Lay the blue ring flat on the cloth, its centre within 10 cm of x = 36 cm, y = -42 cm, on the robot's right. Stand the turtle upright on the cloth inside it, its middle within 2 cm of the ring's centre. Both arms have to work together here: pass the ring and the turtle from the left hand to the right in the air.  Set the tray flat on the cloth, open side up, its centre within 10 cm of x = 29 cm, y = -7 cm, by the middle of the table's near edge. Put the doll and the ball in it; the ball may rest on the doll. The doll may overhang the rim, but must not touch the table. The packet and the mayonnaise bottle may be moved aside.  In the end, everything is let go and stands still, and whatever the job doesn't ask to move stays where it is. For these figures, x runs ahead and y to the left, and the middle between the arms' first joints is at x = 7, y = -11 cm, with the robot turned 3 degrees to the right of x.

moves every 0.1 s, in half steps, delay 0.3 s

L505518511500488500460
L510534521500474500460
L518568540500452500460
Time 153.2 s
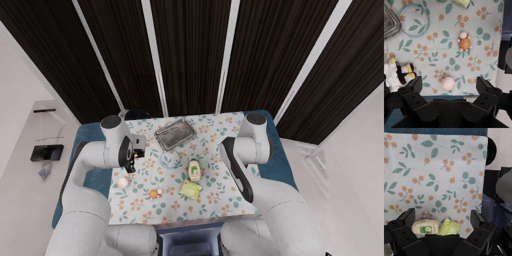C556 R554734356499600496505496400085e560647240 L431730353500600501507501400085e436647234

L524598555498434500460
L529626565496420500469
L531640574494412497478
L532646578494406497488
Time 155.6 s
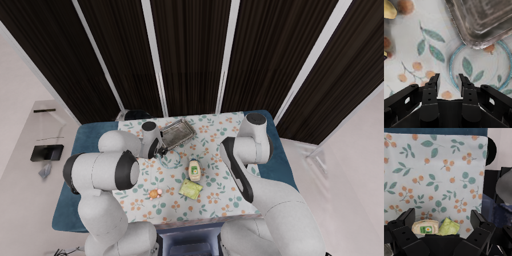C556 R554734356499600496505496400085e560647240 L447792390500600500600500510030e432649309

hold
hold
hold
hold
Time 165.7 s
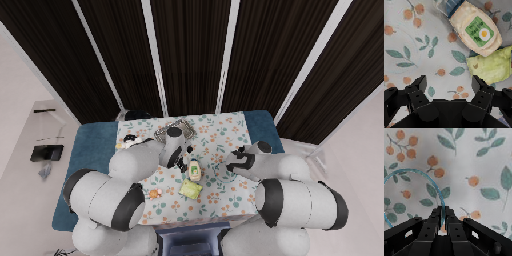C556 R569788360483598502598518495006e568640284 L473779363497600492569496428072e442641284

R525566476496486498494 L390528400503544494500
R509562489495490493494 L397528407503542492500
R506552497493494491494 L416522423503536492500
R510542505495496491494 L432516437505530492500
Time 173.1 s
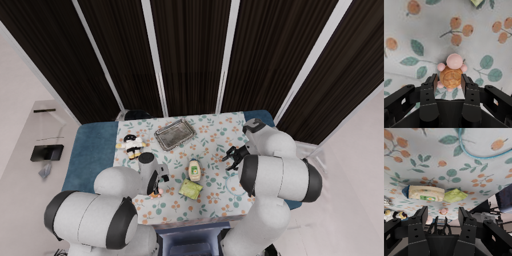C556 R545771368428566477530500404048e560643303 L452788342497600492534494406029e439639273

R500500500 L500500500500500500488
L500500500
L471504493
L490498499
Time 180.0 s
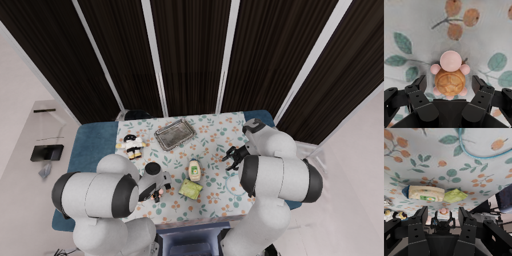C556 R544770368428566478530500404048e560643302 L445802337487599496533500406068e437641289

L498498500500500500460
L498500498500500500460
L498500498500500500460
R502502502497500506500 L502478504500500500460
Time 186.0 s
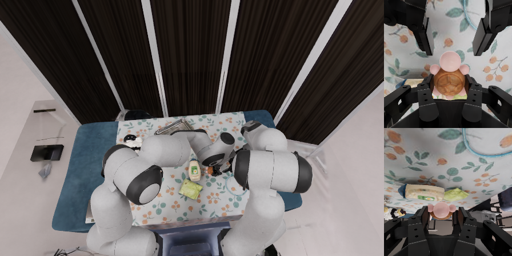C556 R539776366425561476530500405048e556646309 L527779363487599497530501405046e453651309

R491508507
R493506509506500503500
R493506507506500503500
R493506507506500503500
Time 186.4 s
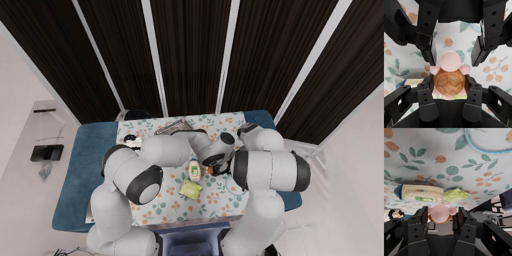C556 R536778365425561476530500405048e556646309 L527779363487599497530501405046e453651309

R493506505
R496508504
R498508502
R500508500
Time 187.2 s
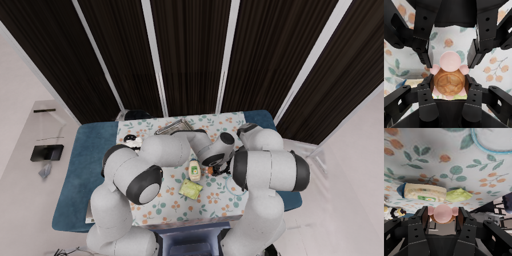C556 R535778365424561478530503405048e555646309 L527779363487599497530501405046e453651309

hold
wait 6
R500500500500500500460
R500500498500500500460
R500500498500500500460
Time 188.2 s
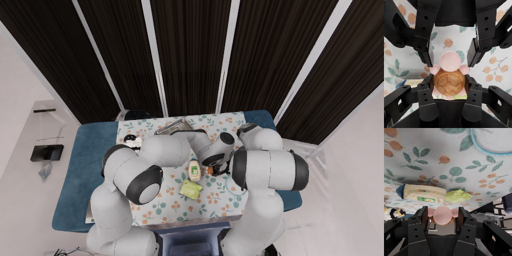C556 R536778366424561478530503405048e555646310 L527779363487599497530501405046e453651309

R500500498500500500464
R500500496498500500474
R500500496498500500475
R500500496498500500475
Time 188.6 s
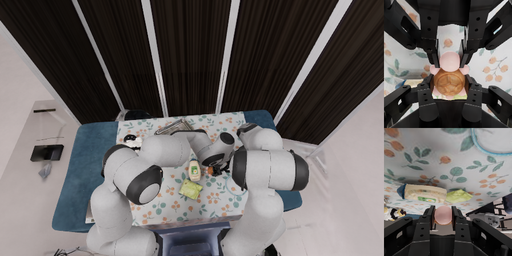C556 R536778366424561478530503405025e555646310 L527779363487599497530501405046e453651309

R500500498500500500475 L500500500500500500534
R500500500 L498500498500500500534
L500480500500500500534
L502460500500502500525
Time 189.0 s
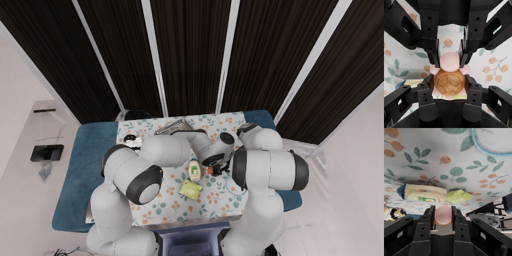C556 R536778366424561478530503405025e555646310 L527779363487599497530501405046e453651309

L475450491500514498516
L445444484500526496507
R521504494 L402474472498538496500
R540510486498498500490 L369508462501546494500
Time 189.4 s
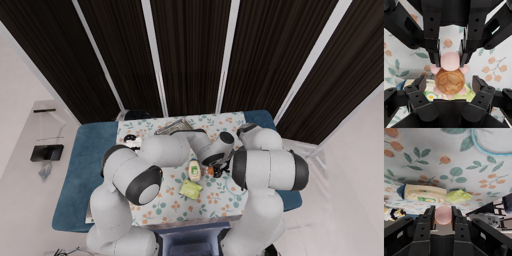C556 R536778366424561478530503405025e555646310 L528777363489599496528500404080e452650306

R579520474498496502490 L350536454501550494500
R613526461498494502490 L342552449503552492500
R640530454496492504490 L345554448503554492500
R654532452495492506490 L346550450505556492500
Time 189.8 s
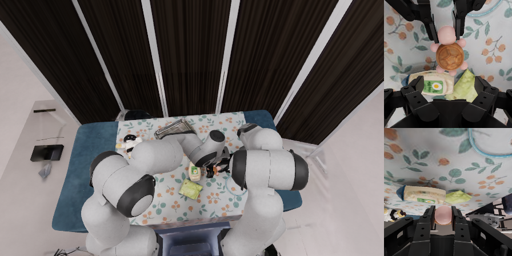C556 R539780365425562478530502405025e556647311 L514776361493600496508497400080e448645297

R648540453495490506490 L356544455507554495500
R639548456495490506490 L365540460509550495500
R596562470493490505490 L391532466507542495500
R558574482493492505490 L414524473506534497500
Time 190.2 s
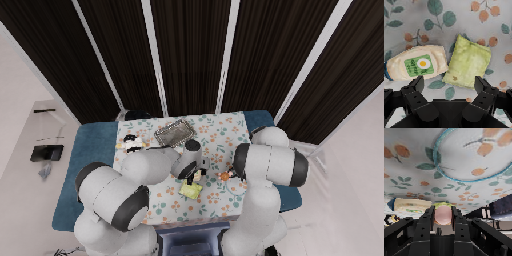C556 R559785358425561476532502405025e559651318 L492785354498600497480496402080e445642288

R525566493495492506490 L450512483504522498500
R504556500495492506490 L477502492504514500500
R497540506497496506490 L494496495502508500500
R499530510 L502494498
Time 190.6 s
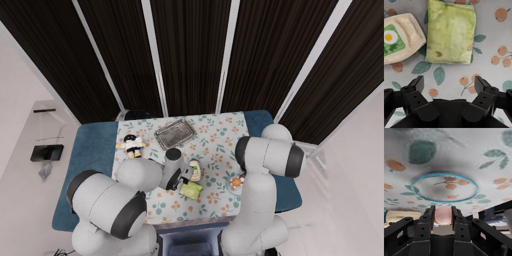C556 R572795353425561473534499406025e561659329 L477791349501600499462500407080e444641283

R503516510 L502494498
R505506509 L502496498
R505498509504502504490 L502498496
R505498509 L502498496
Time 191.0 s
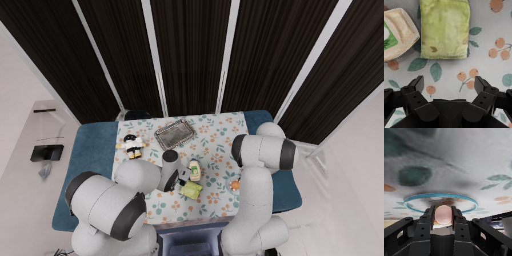C556 R571800353426560470536498407025e561663334 L476790349501600500460500408080e444640283

R505498509 L502500496
R505498509
R503498506
R502498504
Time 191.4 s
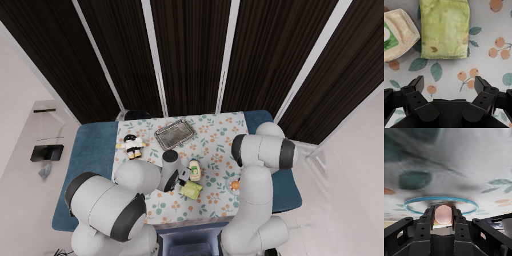C556 R571801353426560470536498407025e561664334 L476790349501600500460501408080e444640282

hold
hold
hold
hold
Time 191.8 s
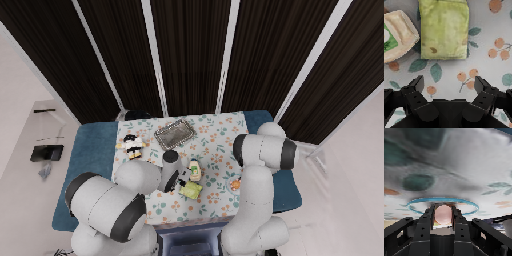C556 R572800354425559472535500406025e562664334 L477790349501600500460501409080e444640282

hold
hold
hold
R500500498500500500520 L500500498500500500470
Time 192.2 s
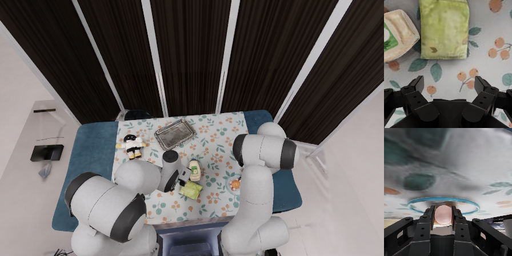C556 R572800354424559471535500406025e562664335 L476790349501600500460501408080e444640282

R502500500500500500520 L500500498500500500470
R516490504500500500520 L498522500500500500474
R529478509500500500513 L498544500500498500484
R548452519503500492500 L498560502500496500494
R564430523504498484500 L502572504
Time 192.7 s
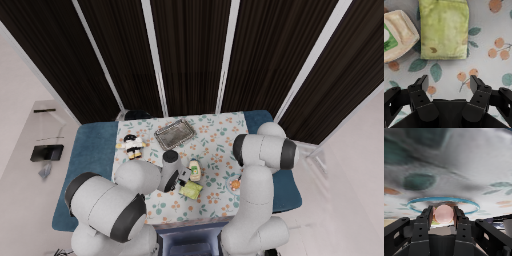C556 R572800354424559472535500406041e562664334 L476790349500600500459500409056e444641283

R534406522510498463500 L508570505498494496500
R494388519518500446500 L514562505497496494500
R446384514523502432500 L534546502497496494500
R407388502529502431500 L553530497499498494500
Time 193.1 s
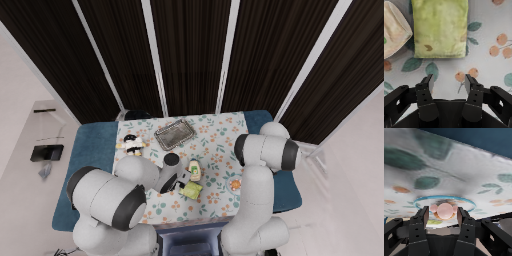C556 R580795357428564472536501407045e562660328 L474797348497600501460500408050e443642290

R402412494529504455500 L552520501
R392408499538506460500 L557512498
R399402502541508456500 L557510496
R407406500542506446500 L561510492
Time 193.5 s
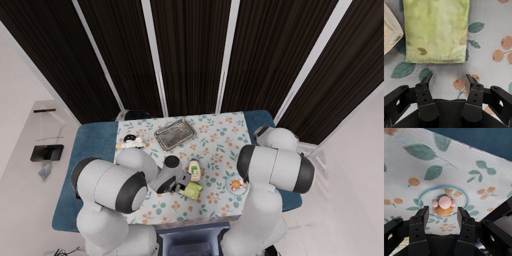C556 R578784360459587473539490409045e563645304 L477801346498600499460499408050e442644297

R407408500542506444500 L566510489
R424424498537506454500 L568512485
R444444494532506461500 L568512485
R470468495523506476500 L568512485
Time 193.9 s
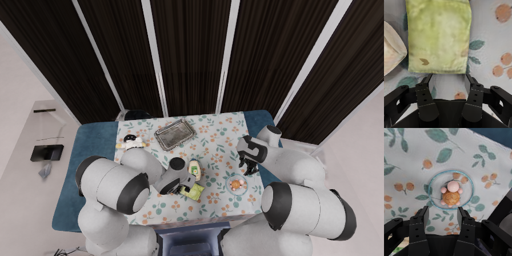C556 R566771362484598486538493408045e571640276 L483801344498600500460500408050e444644298

R488486495517506488500 L566512485
R498496496513506495500 L566512485
R500500496510504497500 L566512483
R498500498510504499500 L566512483
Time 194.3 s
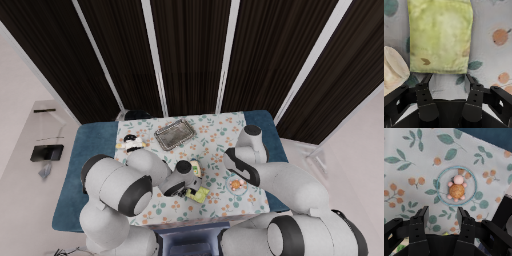C556 R559763362499600495537495407045e572641263 L491801341499600501460500408050e447645298

R496500498510502499500 L566512483
R494500495508502499500 L562512484
R494498495506502499500 L556512486
R496498498 L547512489
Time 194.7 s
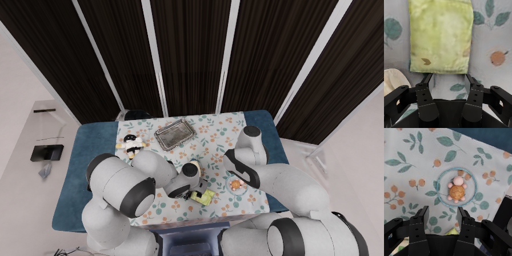C556 R560764362500600497536497407045e572641261 L499801338500600501460501408050e450645298

L541512492
L528498497
L516484502
L505468507
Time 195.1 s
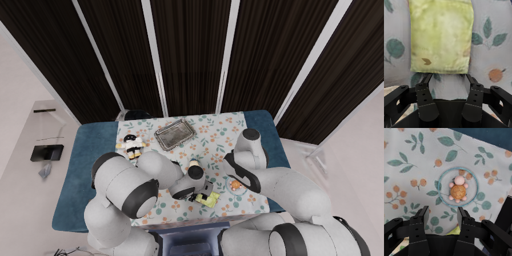C556 R559763361500600500535500406045e572642259 L505801335500600501460501408050e451646298

L497454512
L492458515
L491470513
L491484507
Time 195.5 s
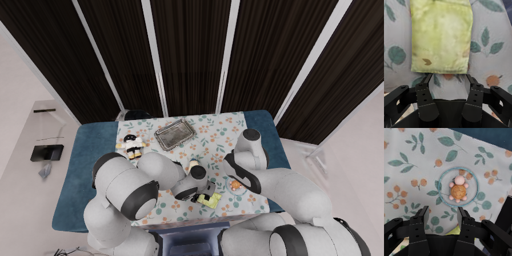C556 R559763361500600500535500406045e572642258 L507799335501600499462499408050e451645296

L492494499
L494498497
L494500499
L496498502
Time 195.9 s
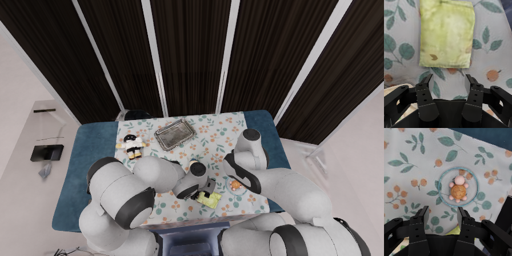C556 R559763361500600500535500406045e572642258 L506795336500600501462501408050e450644292

L498498502
R502498504
R500496504
R500496504
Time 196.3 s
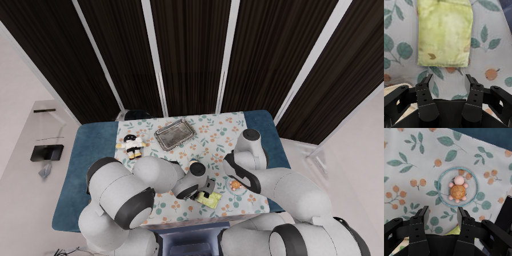C556 R559764361500600500535499406045e572642259 L506795336500600500461500408050e450644292

hold
hold
hold
hold
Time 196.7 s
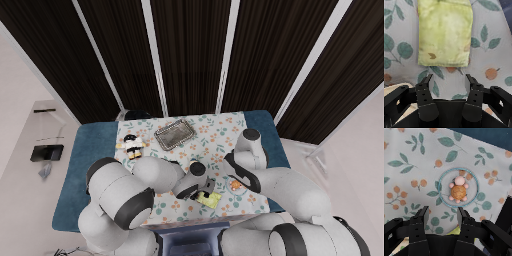C556 R559763361501600500535500406045e572641259 L506795336500600500461500408050e450643292

hold
R489504513498490500495 L498476502500496500490
R479508530498484500495 L495452506500494500490
R460516558498468502500 L472438535502472498493
R445522581498456504500 L449434565506448497500
R431532605498444504500 L426450591509428495500
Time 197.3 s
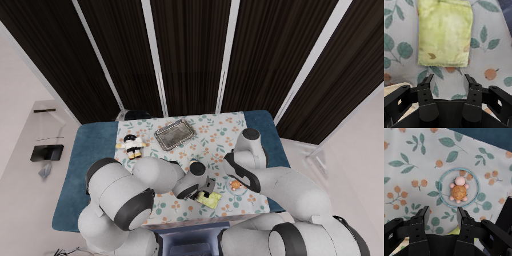C556 R558763362501600500537499407040e571641262 L506794336501600498463499407040e449643289

R425538621496438504500 L413468602507414495500
R424544631496434504500 L409484603503406492500
R426546635496434502500 L413494604501402490500
R427546639498432502500 L421500606501402488500
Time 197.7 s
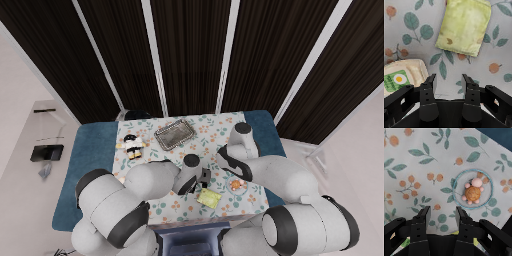C556 R549765374500600500559500419040e567640275 L498785347503600502492502400040e447641282

R427544639498432502500 L428500611501400486500
R427542641500432502500 L436504616500400484500
R423542641500432504500 L437510618498400482500
R421540639498430504500 L437516622498400482500
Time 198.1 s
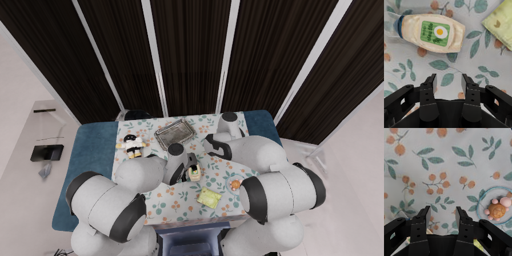C556 R536771391499600499583500444040e555642295 L482783361505600505539502408040e444641284

R421538637498430504500 L437520624496400479500
R423536637495432506500 L435522626496400479500
R423534637495432506500 L432524628494400479500
R425532639497432506500 L430528629494400479500
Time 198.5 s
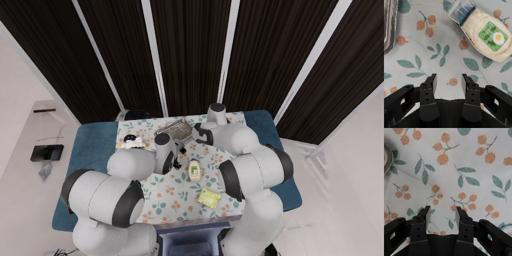C556 R524776410499600499597501476040e543650312 L470781376509599508578498438040e440642290

R423532641497432508500 L430530629492400479500
R421532641497432508500 L428534629490400479500
R421530643497432508500 L426538629488400479500
R425528637499434508500 L427540625486404478500
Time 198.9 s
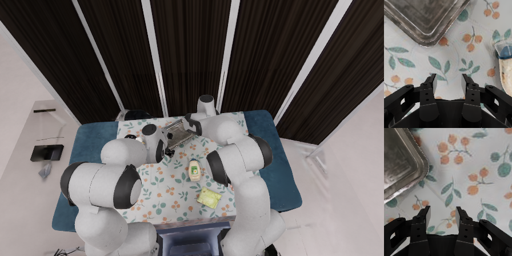C556 R512781427498600498599502510040e536662327 L458781391514598511598488483040e436644299

R432526634499438506500 L427544621484408478500
R448520615500448504500 L439542606486422482500
R460514598502458502500 L450540591488436485500
R477504570502472502500 L471536563491458489500
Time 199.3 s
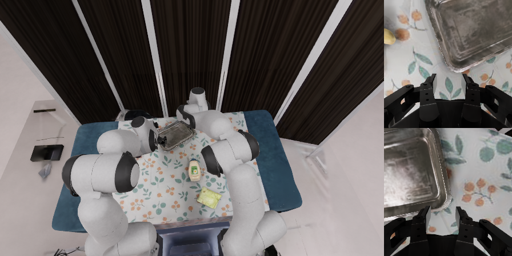C556 R500787444496600497591505542040e533677339 L447783407519597514593478531040e432649309

R489496547502482502500 L486530541493476493500
R499488530500490502500 L493526525494486497500
R504484521500492500500 L496522518496492500500
R505480515500494500500 L494520515496492500500
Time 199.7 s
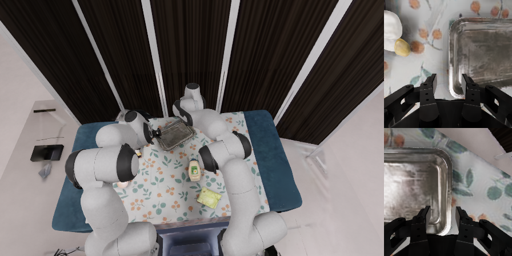C556 R494790454495600496583506555040e532690346 L441785416521596516581474552040e430653315

R505482513 L495520514496494500500
R503484508 L495520514
R504492504 L495516510
L497510506
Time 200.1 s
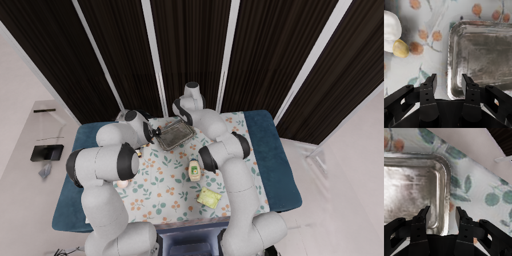C556 R494789456495600496582506557040e532693348 L441786417522596515579474555040e430654317

L500504502
R498504498
L500496498
L498496498
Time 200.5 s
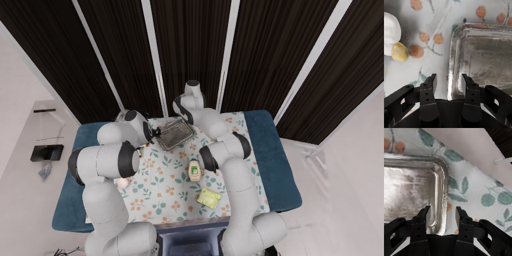C556 R495788456495600496581507558040e532694348 L441789418522597514578474557040e429656319

L496496496
L496496496
L498496496
L500496496
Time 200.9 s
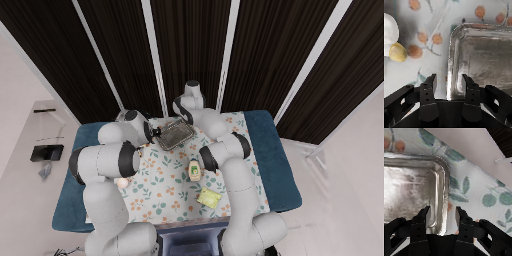C556 R494789456495600496581507558040e532694348 L441789418521597514579474556040e430656319

L500496496
L500496496
L500496496
L500496496
L500496496
L500498496
L500500496
L500500496
L500500496
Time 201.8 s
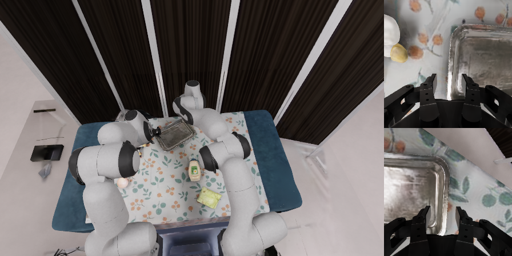C556 R494789456495600496581507558040e532694348 L441788419521597515579474556040e430656319

hold
hold
hold
hold
hold
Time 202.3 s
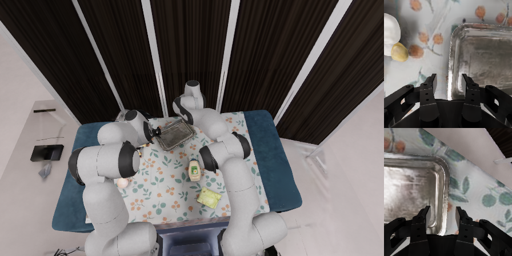C556 R494789456495600496581507558040e532694348 L441788418521597514579475556040e430656319

R502522496500502500500 L508522505502502500500
R503544494500506500500 L515544512502504500500
R501560492 L519560514
R499572494 L520572520
R496566498 L515570526
R494556499 L511564531
R494536501 L507544533
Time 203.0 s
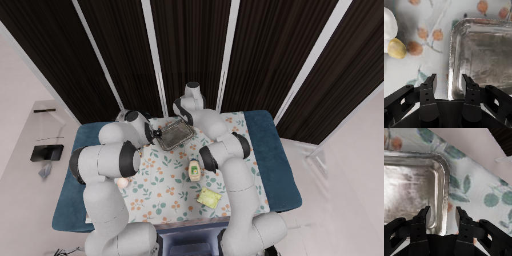C556 R495794455495600495582507557040e532695348 L443792417521597513579475556040e430657321

R494520503 L502530534506502501500
R494510503 L501520532506502501500
R493508505 L501516530506502501500
R494508503 L499516528506502501500
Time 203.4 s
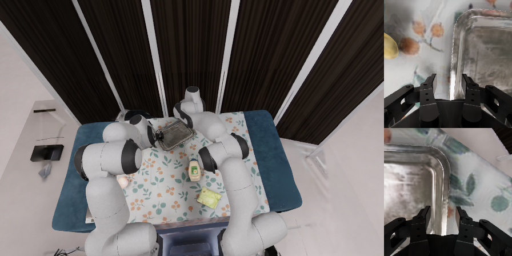C556 R495800455496600495582506557040e532698349 L444798417521597512579476556040e430660324

R494508503 L499516526
R494508503 L499516524
R496508502 L500514516
R498506500 L499508510
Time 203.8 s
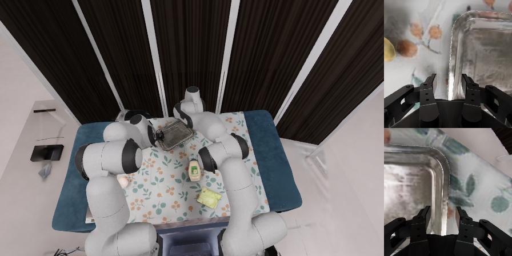C556 R495799455495600496582506557040e532698349 L444798418521597513579475555040e430661325

L500502504
hold
hold
hold
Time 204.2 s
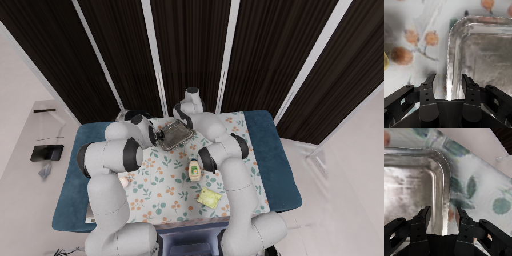C556 R494801455495600496583506556040e532699349 L444800420521597514580475554040e430663327

hold
hold
hold
hold
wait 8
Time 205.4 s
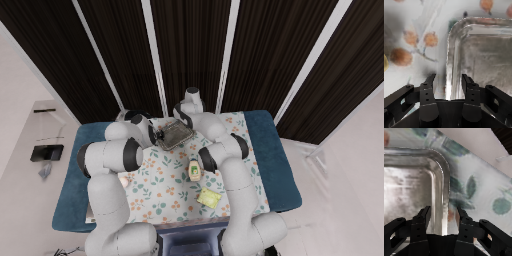C556 R494801455495600496583506556040e532699349 L444800421521597514580475554040e430663327

R500500500500500500460 L500498498500500500460
R500500500500500500460 L500500498500500500460
R500500500500500500463 L500500498500500500464
R500500500500500500473 L500500498500500500473
R504478500500500498481 L498478496500500500483
R504454498500500498482 L498454496498498500484
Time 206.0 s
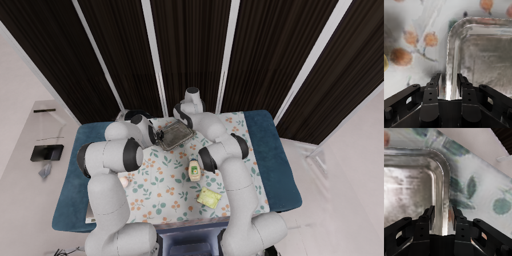C556 R494801455494600496583507556019e532699349 L444800421521597515580474554017e430663327

R504424498500500498482 L498424496498498500484
R504400496 L499400492
R508394465498506498490 L497392472496504500490
R513396433496512496490 L493396451496508500490
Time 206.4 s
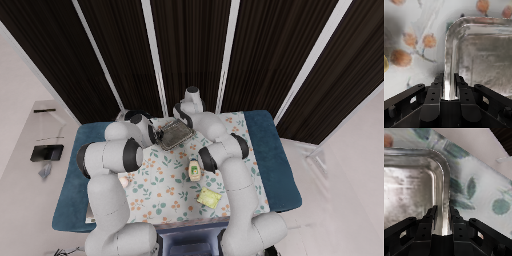C556 R493797456494600497583507556019e532696349 L444797422521597516581474553016e430660325

R517428379496522496490 L486428418494518501490
R519456337496530496490 L479458393494526501490
R518480307498536496490 L475480377494532499490
R522494287498542496490 L476494367494538499490
